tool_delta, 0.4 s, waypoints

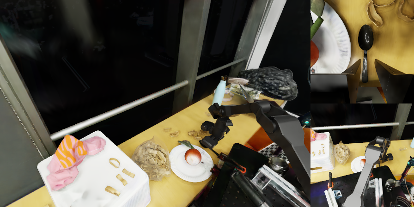R 329 649 576, -5 100 8, 74 -2 67, 26. Camera 698, 1 56 83, 100 -3 0

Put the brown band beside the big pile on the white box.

R553564479494554508526
